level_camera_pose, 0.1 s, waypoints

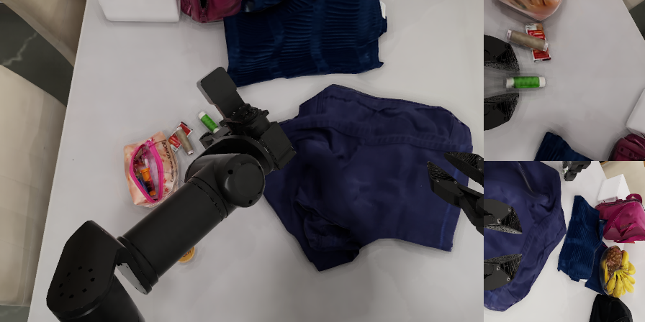R 322 789 263, -38 58 72, 89 1 46, 29. L -52 946 383, -36 83 42, 77 0 64, 30. Camera 958, 0 95 32, 100 0 0
R581697316462558572589501546029 L487736346464583542577500564030

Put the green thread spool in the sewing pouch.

R581697316462558572589501546030 L487736346465583543577499563000
